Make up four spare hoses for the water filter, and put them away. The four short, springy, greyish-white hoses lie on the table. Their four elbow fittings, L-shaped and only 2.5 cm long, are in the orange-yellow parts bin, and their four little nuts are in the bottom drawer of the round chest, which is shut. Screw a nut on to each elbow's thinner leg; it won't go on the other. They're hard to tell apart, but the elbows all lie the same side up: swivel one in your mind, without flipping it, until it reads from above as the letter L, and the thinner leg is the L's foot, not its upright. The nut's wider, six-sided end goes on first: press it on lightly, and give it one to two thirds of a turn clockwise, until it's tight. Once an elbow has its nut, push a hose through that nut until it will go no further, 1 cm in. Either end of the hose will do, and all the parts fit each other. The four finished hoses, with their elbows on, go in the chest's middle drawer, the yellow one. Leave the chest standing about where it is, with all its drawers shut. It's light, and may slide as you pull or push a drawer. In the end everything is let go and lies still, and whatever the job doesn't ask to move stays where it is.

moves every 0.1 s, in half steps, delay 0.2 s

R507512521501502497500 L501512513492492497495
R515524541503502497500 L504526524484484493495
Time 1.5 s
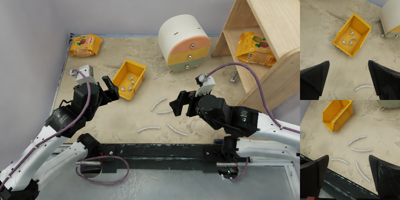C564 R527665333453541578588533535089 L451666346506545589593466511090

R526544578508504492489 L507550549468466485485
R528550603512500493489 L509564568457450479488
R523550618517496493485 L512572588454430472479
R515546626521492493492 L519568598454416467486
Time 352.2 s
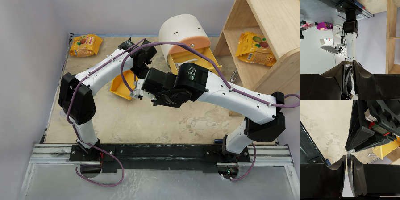C564 R517655330484589542520461590013 L517661333565562456560495580019

R497504503479530513490 L498508501
R497504503480530515490 L497508499
R498504505480530515490 L497508499
R498506505480528515490 L497508499
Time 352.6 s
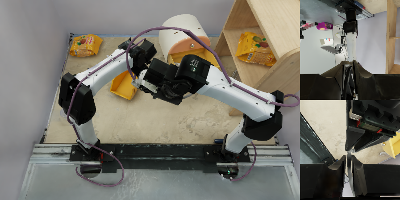C564 R517655330483592535536473589013 L517661333565562456560495580019

R499504503480528515490 L497508499
R499504503480528515490 L497508499
R499504503480530515490 L497506499
R500504504480530515490 L498504501
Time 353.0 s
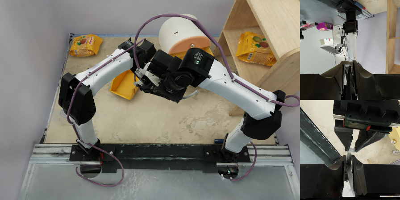C564 R517655330480594528550485585013 L517661333565562456560495580019

R500502504480530515490
R500500504480528515490
R500500504481530517490
R500500504481530517490
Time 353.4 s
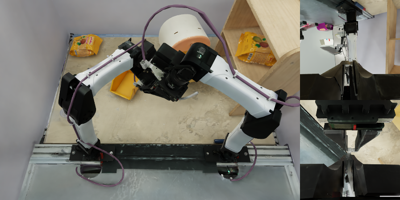C564 R517655331476595522563498578012 L517662333564562456560495580019

R500500504481530517490
R500500504482532518490
R500500504482532518490
R500500504482532520490
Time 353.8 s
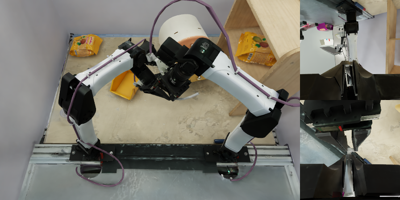C564 R518655331473595515573510568012 L517662333564562456560495580019

R500500504483528518490
R500500504485526517490
R499500503492518512490
R500500504497514508490
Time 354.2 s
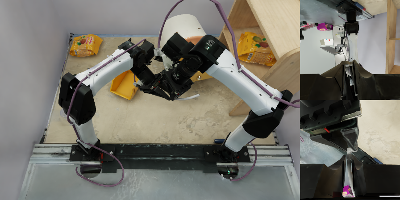C564 R518655331468594511580521556012 L517662333564562456560495580018

R500500504500508504490
R500500504500506504490
R500500504
R500500504
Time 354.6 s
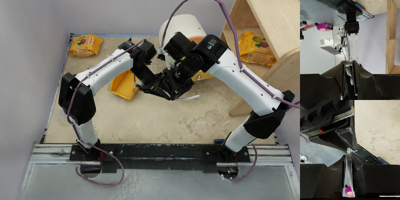C564 R518655331466594510582524552012 L517662333564562456560495580018

R499500503
hold
R497500503
R497500503
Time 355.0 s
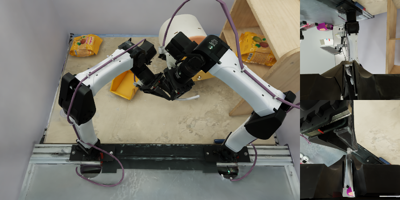C564 R518655331465593510583525550012 L517662333564562456560495580018

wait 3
R499500503501502502490
R500500504497506503490
R500500504492512508490
R501500502489518511490
R501500502484524513490
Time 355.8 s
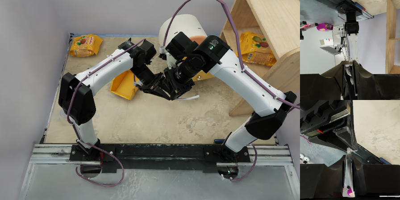C564 R518656332464593510583527549012 L517662334564563456559495580018

R503500501483528516490
R503500501478532515490
R503500501476536516490
R503500501475536517490
